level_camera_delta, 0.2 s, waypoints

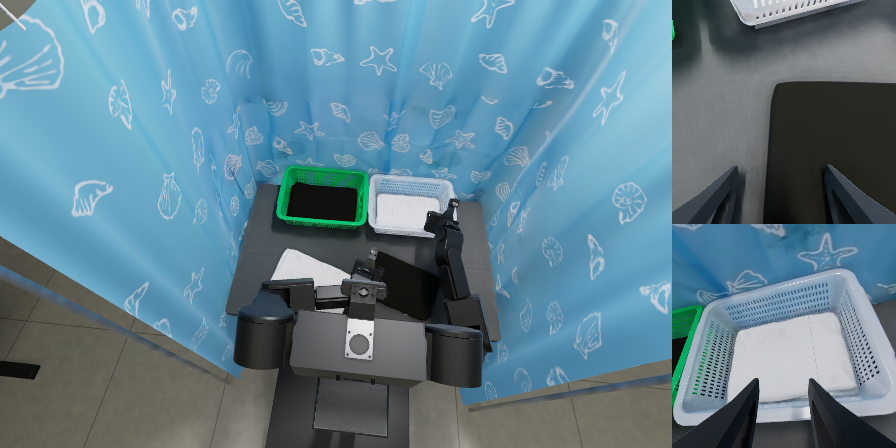R 366 1046 668, -5 53 85, 95 28 -13, 36. L 152 1223 543, 29 72 63, 91 0 -42, 62. Camera 1257, 1 86 51, 100 -2 0

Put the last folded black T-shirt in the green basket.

R500500500500500500499 L499510497498499500501
